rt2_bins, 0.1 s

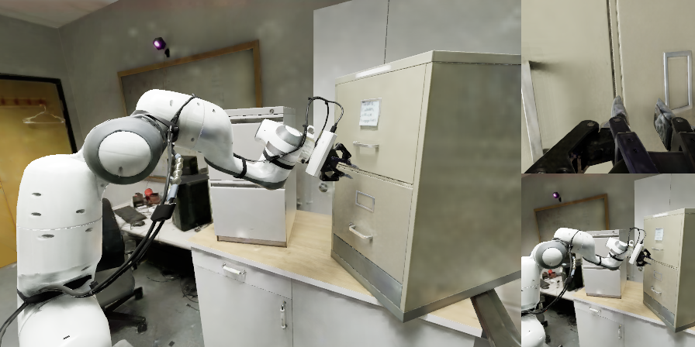R 718 -333 447, 57 -69 -45, -28 35 -89, 33. Camera -86 -496 639, 81 54 -24, 54 -84 -5

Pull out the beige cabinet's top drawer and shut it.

0 129 128 144 125 126 131 94
